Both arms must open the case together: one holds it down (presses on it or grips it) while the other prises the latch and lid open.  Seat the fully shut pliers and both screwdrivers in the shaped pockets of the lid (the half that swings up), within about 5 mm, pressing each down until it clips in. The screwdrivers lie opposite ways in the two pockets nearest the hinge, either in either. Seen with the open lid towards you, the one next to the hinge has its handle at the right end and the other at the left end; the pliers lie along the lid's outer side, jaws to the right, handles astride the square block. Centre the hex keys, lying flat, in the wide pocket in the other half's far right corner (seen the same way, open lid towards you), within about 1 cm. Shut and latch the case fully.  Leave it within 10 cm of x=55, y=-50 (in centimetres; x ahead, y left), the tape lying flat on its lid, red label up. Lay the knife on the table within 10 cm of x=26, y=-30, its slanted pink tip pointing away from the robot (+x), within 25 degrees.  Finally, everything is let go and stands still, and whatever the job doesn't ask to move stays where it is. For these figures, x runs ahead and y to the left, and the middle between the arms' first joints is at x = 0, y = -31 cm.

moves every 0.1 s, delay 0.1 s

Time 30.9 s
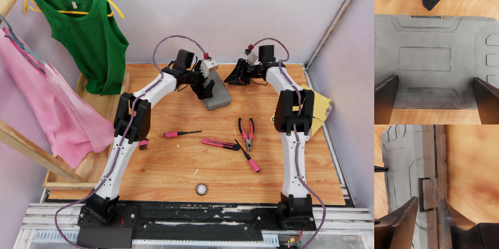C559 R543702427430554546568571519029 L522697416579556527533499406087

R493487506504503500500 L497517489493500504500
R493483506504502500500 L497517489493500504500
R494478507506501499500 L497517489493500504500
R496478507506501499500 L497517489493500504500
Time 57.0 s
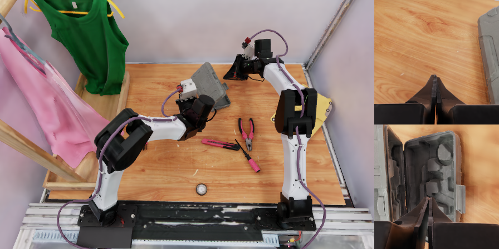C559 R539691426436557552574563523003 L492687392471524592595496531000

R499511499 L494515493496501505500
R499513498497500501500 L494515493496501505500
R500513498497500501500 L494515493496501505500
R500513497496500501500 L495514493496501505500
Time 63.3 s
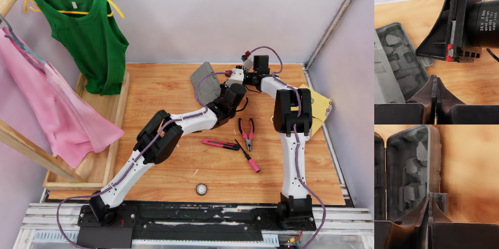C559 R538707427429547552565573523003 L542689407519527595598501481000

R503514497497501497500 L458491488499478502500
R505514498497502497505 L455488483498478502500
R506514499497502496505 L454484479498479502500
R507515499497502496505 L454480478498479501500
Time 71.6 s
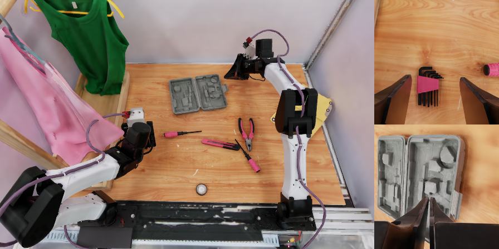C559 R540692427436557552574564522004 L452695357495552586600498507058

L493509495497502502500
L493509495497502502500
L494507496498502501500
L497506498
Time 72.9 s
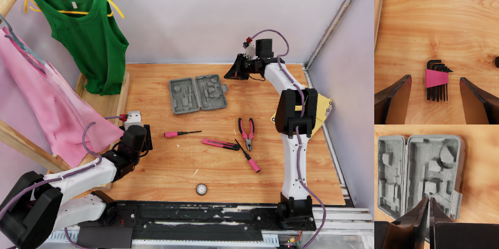C559 R540692427436557552574564522004 L450697355496553584600499506058

L500502500
hold
hold
hold
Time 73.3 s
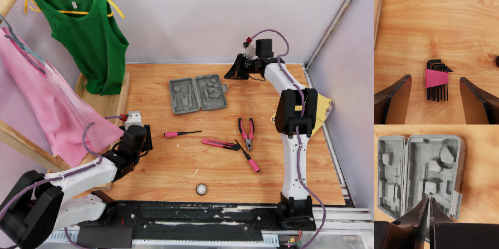C559 R540692427436557552574564522004 L449698355496554584600500505058

hold
L505503505503499498500
L510506509506498496500
L509516508505498497500
L505520506504498497500
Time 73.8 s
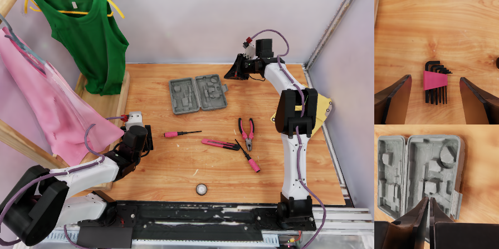C559 R540692427436557552574564522004 L450702356495554584600500506058

L503515504504498497500
L502511504504498497500
L501509502503498498500
L499512500501498500500
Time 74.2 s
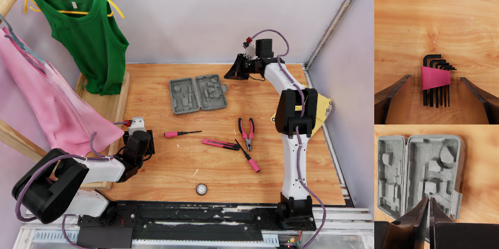C559 R540692427436557552574564522004 L450709355495555584600501506058

L499509499
L499506498
L497506495498499501460
L497506494498499501460
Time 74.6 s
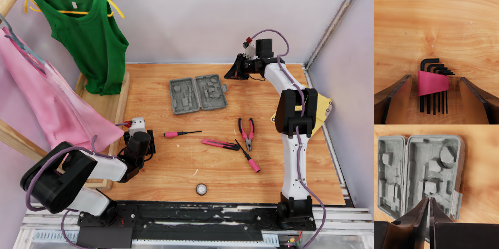C559 R540692427436557552574564522004 L450710357495552585600499507053

L498506494497499501460
L498506494497499501466
L498506495497499501466
L498506495497500502466
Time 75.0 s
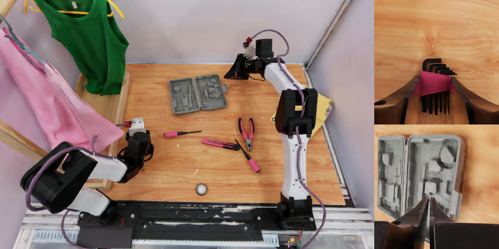C559 R540692427436557552574564522004 L450710357495552585600498507035

L498506495497500502490
L498506495497500502490
L498506495497500502490
L498506496497500501490
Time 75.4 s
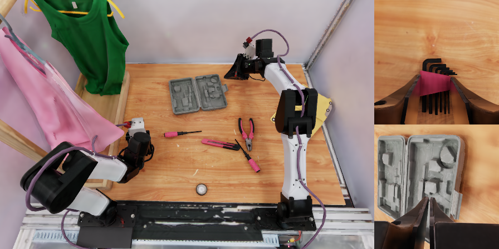C559 R540692427436557552574564522004 L450710356494552585600499508035

L494504489493501504490
L489503482488501507490
L491484485490501506490
L495467491493501505490
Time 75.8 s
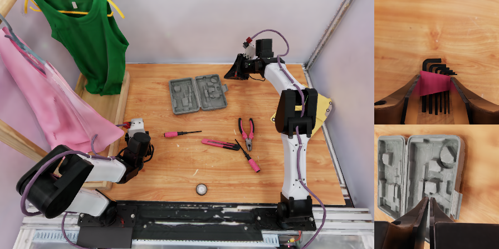C559 R540692427436557552574564522004 L449710354492555583600501509035

L518449510499511501490
L543431530506521495490
L564429545509530493490
L573434549509536493490
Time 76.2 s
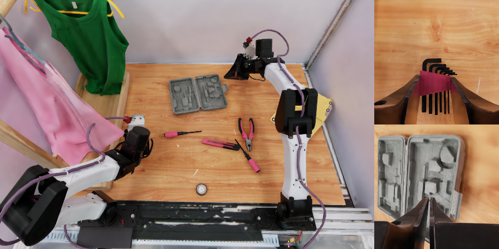C559 R540692427436557552574564522004 L451701353497562579600505500035

L576444550509539493490
L578451551509540494490
L579456552510541493490
L579457554511541492490
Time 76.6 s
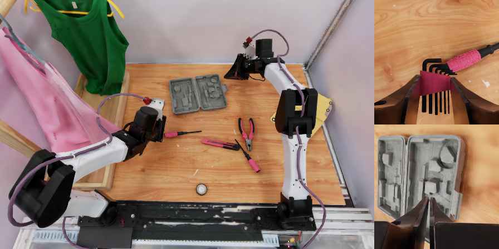C559 R540692427436557552574564522004 L470694363524564573594501467035

L577460555512540491490
L575462554512540490490
L573465553511540491490
L571467551510539491490
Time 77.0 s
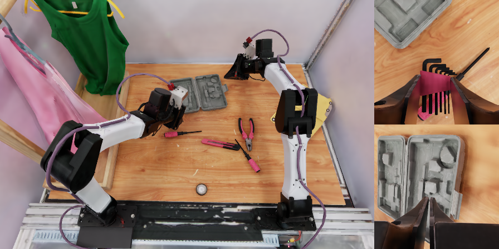C559 R540692427436557552574564522004 L490694375549566557578496437035

L567466549510537491490
L562466545509535491490
L555466541509531491490
L549466539509529491490
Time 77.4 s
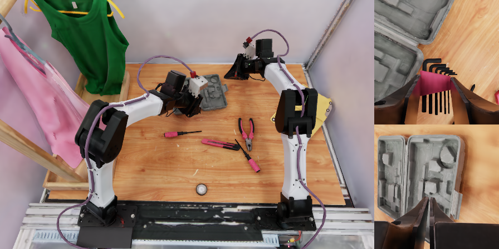C559 R540692427436557552574564522004 L509694387566565537554492416035

L542467535508526491490
L538468532508524491490
L533469529509521491490
L530470528509520491490
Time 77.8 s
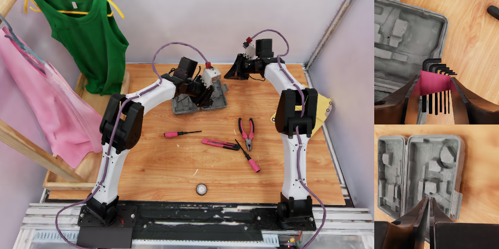C559 R540692427436557552574564522004 L522693396574564521535490407035

L527474530511516490490
L526478532513512490490
L518492525512509491490
L513502520511507491490
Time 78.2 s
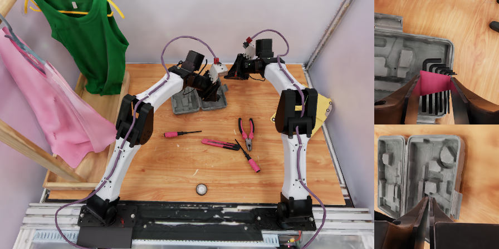C559 R540692427436557552574564522004 L529695402577562513524490403035

L510494515510505491490
L510482516512505490490
L510474517512504489490
L510471518513504489490
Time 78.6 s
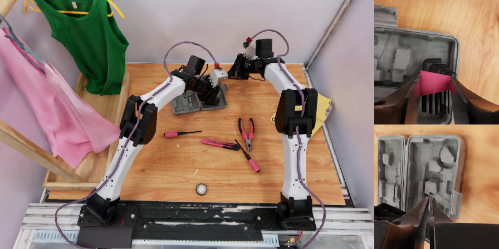C559 R540692427436557552574564522004 L529702402577563511523489403035

L510472517512504490490
L509472516512504490490
L508472516511504491490
L506475515510503492490
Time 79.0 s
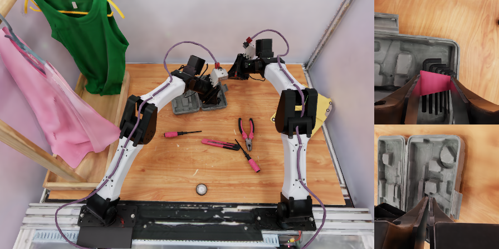C559 R540692427436557552574564522004 L531701403579560511520491403035

L504478513508501494490
L504481511507500496490
L504484507505500497490
L504487503504500498490
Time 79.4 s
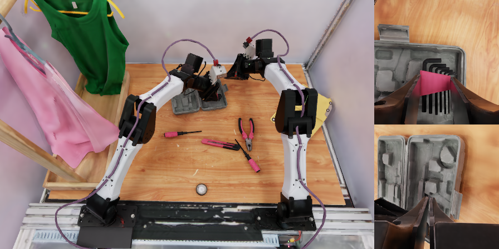C559 R540692427436557552574564522004 L531698406582556513519495402035

L503489502
L502491501
L501492500
L501493499
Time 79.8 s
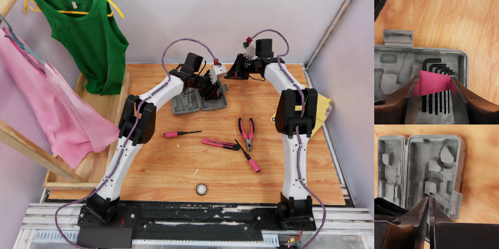C559 R540692427436557552574564522004 L532697406583554514518497402035

L501493499
L500493499
L500494500
L499496500
hold
L499503499
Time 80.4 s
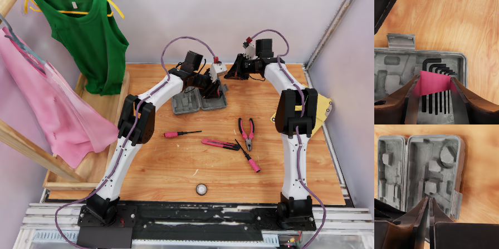C559 R540692427436557552574564522004 L532695407583553515518498402035

L499505499
L499505499
L499505500
L505509498498500501490
L510513497499501501490
L512516498
L514522499500502501490
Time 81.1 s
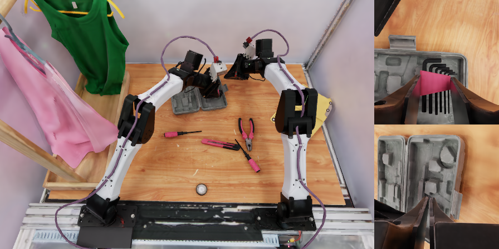C559 R540692427436557552574564522004 L532693407584553515518499402035

L512525498
L509533498
L505539498497500502490
L504541499497500502490
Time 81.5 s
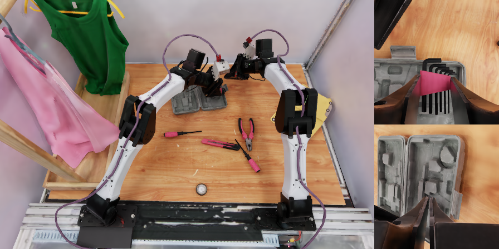C559 R540692427436557552574564522004 L535691407585551515517501401035

L503545497496500503490
L501549495494500504490
L500553493493500505490
L500553492492500505490
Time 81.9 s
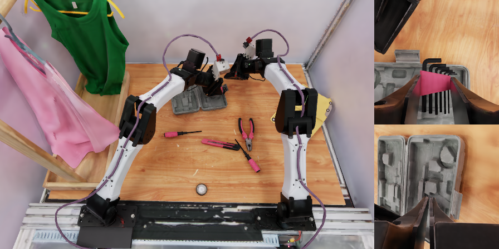C559 R540692427436557552574564522004 L535691408585549517517504402035

L499552492492500505490
L499549492492500505490
L500546493493500505490
L500545493493500505490
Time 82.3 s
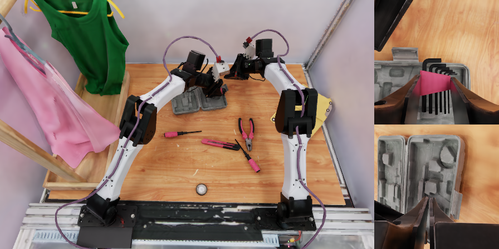C559 R540692427436557552574564522004 L535693408585550516517503401035

L500545493493500505490
L500544493493500505490
L500540493494500504490
L500528494496500503490
